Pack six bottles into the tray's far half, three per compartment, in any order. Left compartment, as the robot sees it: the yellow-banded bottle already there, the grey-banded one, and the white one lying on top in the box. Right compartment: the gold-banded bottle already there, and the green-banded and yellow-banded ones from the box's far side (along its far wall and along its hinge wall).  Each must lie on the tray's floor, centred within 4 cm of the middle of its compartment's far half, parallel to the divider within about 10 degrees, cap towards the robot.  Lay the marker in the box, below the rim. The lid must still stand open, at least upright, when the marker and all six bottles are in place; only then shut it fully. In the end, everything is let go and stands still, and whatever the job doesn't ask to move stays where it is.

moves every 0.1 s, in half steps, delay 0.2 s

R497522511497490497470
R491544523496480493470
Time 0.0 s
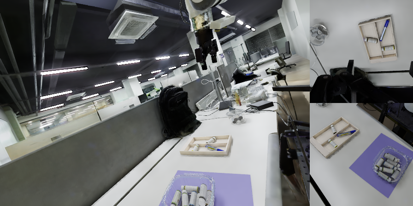C504 R574496404500595532416517449083e628436275

R483586548491462488474
R477620570490446484483
R473646588487436483491
R471660596485430481500
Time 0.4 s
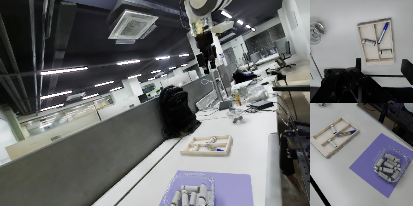C504 R573502406500596529422518440058e627434280

R470664601484426479500
R471662603487424481500
R468658607487424483500
R465654610486424485500
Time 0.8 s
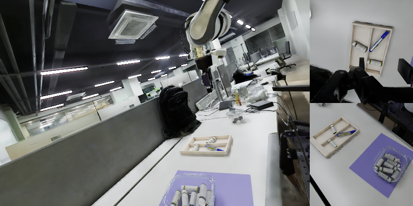C504 R569525416499598521449518416054e620428299

R466654614486424485500
R465656619486424487500
R466660623489424488500
R466664623489424488500
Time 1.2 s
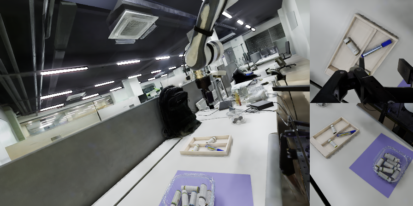C504 R565548427498599512486512402054e603427322

R467662620489424490500
R468660616488426495500
R472632600491440498500
R477604587492452500500
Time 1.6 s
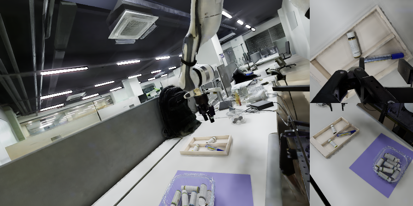C504 R561571439500600504524504403054e583436343

R481560563497470503500
R482524544499484504500
R484502527500492506500
R486490518500496506500
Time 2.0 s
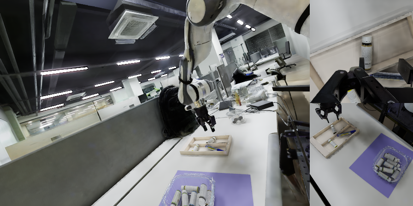C504 R559588449503600500545499411054e576448358

R488490511500498506500
R492492508
R495494505
R497496503
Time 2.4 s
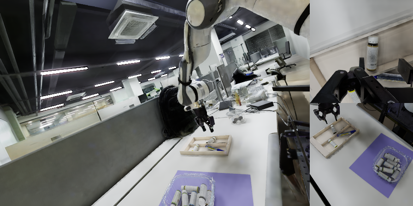C504 R558588451502600501547500412054e575450359

hold
hold
hold
hold
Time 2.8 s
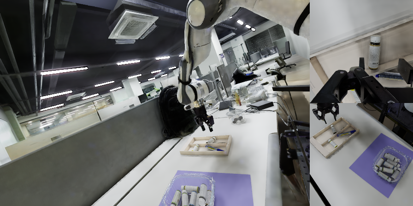C504 R557587452500600500547500412054e576450360

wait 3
R499530502
R494560508
R494584510
R495596514
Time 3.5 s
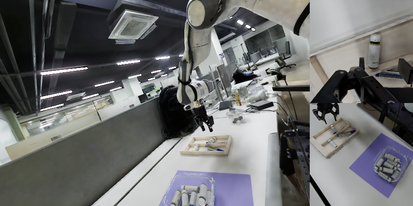C504 R557588451500600500547500412054e576451361

R499590519
R499576521
R500552516506502500500
R501532512506502500500
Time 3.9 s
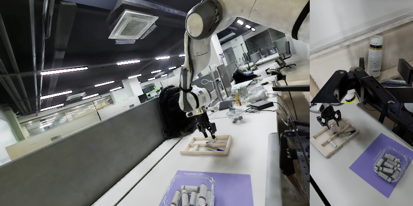C504 R556600450500600497547497412054e574456365

R501516510506500500500
R499506513506500500500
R499504513506500500500
R499502513506500500500
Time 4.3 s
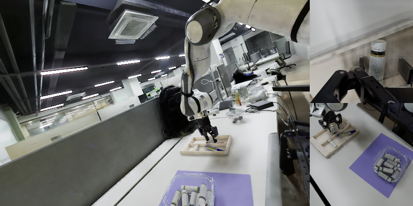C504 R557605450500600497546497411054e573460368

R499504513506500500500
R499504513506500500500
R501504510506500500460
R502504506504500501460
R501504502502500499460
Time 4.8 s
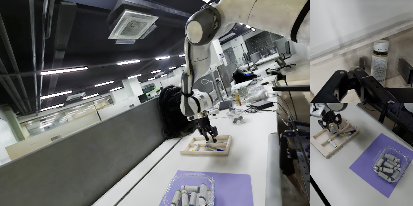C504 R556605451500600498546499411052e573460368

R501502498500500500460
R501500498500500500467
R499498498500500500476
R499498498500500500477
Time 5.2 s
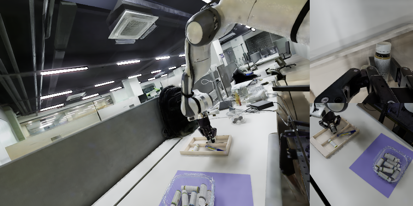C504 R556606452500600500546500411024e573461368

R499498498500500500477
R499498498500500500477
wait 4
R504484491500522500490
R506470484500544500490
R505444488500556500490
R504418491499558498490
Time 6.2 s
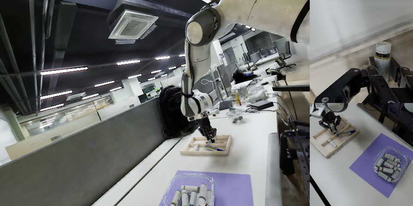C504 R556606452500600500543500409023e573460368

R498394501503566495490
R490380503505576495490
R476404521518590489490
R465434534530600482490
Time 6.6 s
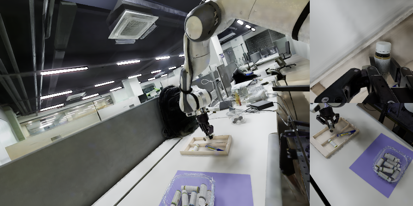C504 R557597454500600503514503401023e571457364

R459472548542604479490
R454496563552606476490
R465528563548584479490
R477552562541560483490
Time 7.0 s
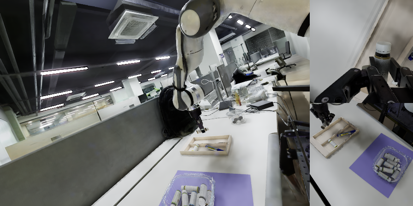C504 R551586459509599514466516407023e564455356

R493544553528534487490
R508526546518518489490
R510502539511510493490
R504486532507506494490
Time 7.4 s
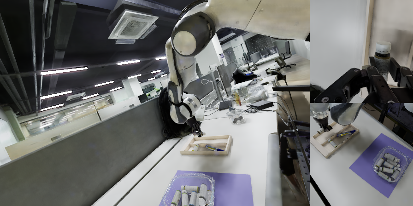C504 R546594463521594526443533425023e551464353

R498482523505504497490
R494484518
R497492511
R499498504
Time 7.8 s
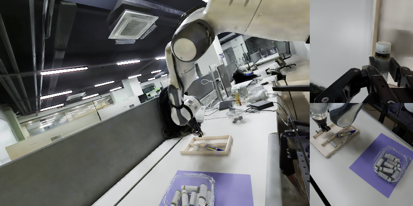C504 R548594466522593528441536428023e549467353

hold
R503504497
R503502497
R503500497
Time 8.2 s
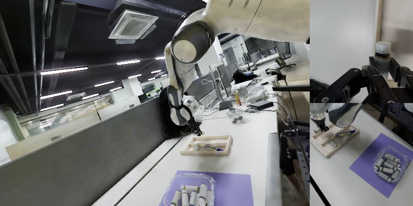C504 R547593467524593529441538429023e549468353

hold
hold
hold
hold
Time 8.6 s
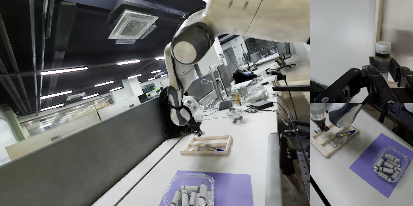C504 R547593467525593529441538429023e548468353

hold
R499514504
R498532509
R501546510
R501556510
R499552511
R497542511
R493528514
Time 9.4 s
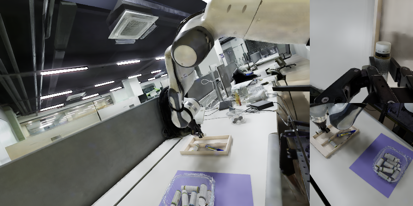C504 R548597467526593527442538428023e548471354

R491518513503500505490
R491510513503500505514
R493508512503500505510
R492510510503500505510
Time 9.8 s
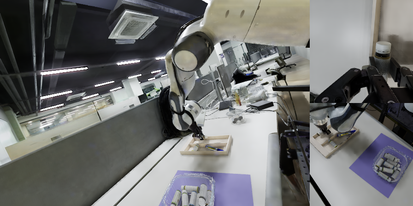C504 R549601467527593527442538428023e547473356

R494510510503500505500
R496510509503500505500
R498508507
R499506504
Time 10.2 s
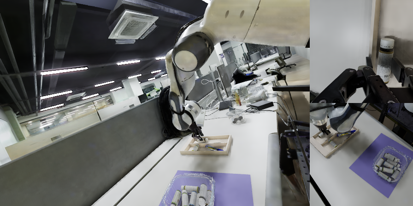C504 R548601468526593527442537428033e547473356

R498504501
hold
hold
hold
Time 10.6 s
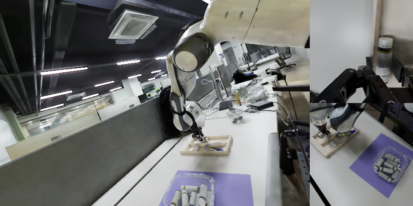C504 R548602468524593528441537428033e548474357

R499474496
R500450492
R493420479493484498500
R487396464484468496500
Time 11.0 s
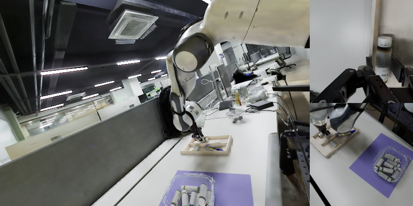C504 R547602469524593529441537429033e548473357

R477408442471438491520
R474428424460416488520
R470456415454400489518
R470472415452392492509
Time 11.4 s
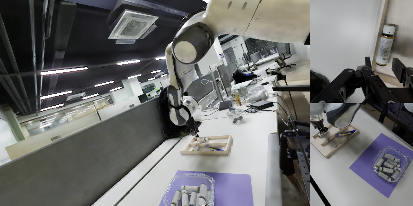C504 R543592469521593529455535418040e551467356

R471480419455386493500
R472480423457384495500
R470480423460382498500
R468478424463380501500
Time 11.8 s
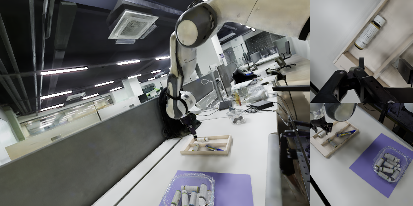C504 R535590461511598518505518402054e560459358

R469478429470386504500
R475480434474392505500
R489482449482424503500
R502484460487454499500
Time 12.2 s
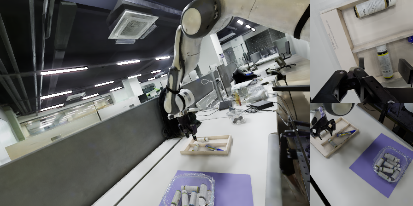C504 R528589453501600507557505418054e568456361

R513486470491476496500
R516488473492484494500
R516488475494488493500
R516488475494490493500
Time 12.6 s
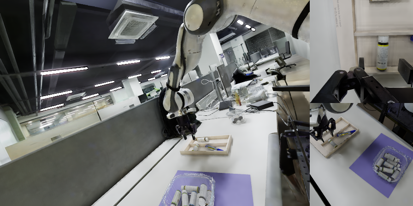C504 R525588450497600503574504433054e571455362

R515488479495494495500
R512490484
R510494489
R506498492
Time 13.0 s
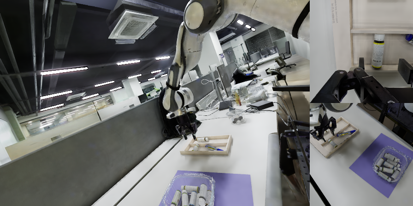C504 R526587448499600500577501436054e572454362

R503502495
hold
hold
R499502504
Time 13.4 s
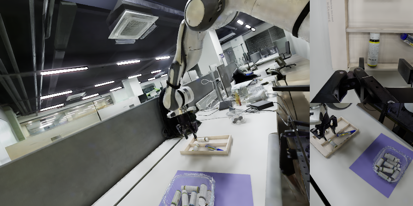C504 R528586447500600499577500436054e572453361

R497502505
R497500505
R497500505
R497502505
R497502505
R497500505
R497530511
R494562516502504499500
R494586516
R494606516
R492600517
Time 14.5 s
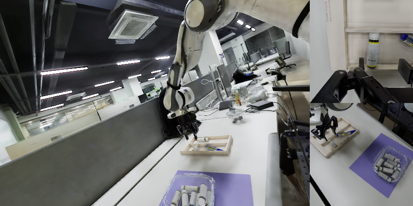C504 R528589447500600499577499436054e572454362

R490586519
R491562515
R492542510
R492524510
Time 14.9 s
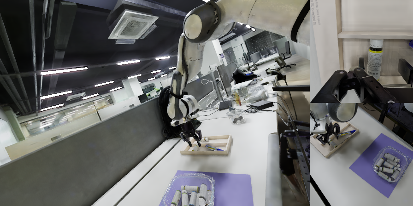C504 R529601446501600499577499436054e569460366

R492516510
R492512510
R492512510
R492512510
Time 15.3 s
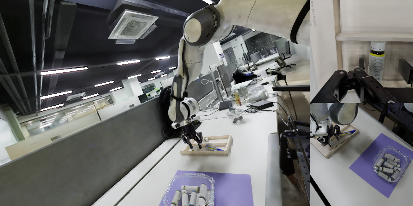C504 R529604446501600499577499436054e569462367

R492512510
R494512510502504501460
R496510507501502502460
R497508505500502500460
R499504502500500500460
R499500502500500500466
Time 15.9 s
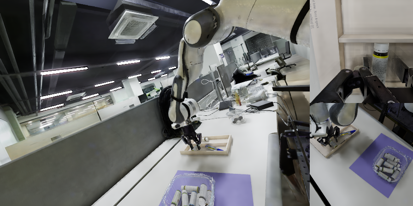C504 R528605447500600500576500435038e569463368

R500498500500500500475
R499498498500500500476
R501498498500500500476
R501498498500500500476
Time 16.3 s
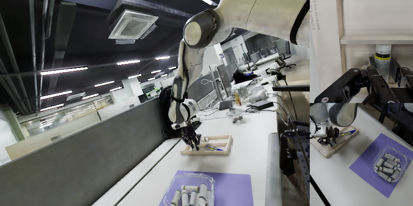C504 R528606448500600500576500435024e569464368

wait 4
R504484493
R507470486
R505444488
R506418490
R503396489496514501490
R506386484490528503490
R506406474481560505490
R504432468473588509490
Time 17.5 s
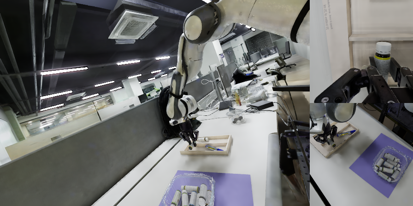C504 R526597450498600502573502432024e570460366

R499462465467608509490
R497482466463618508490
R492492469458622505490
R489494474455622501490
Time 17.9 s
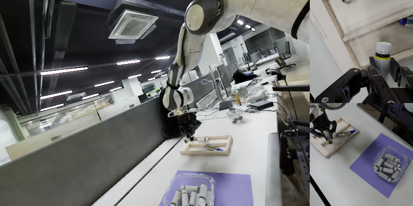C504 R526588447493600493538497408024e573455364

R484500479452620498490
R481508482451618494490
R482528486457598493490
R483544490463578493490
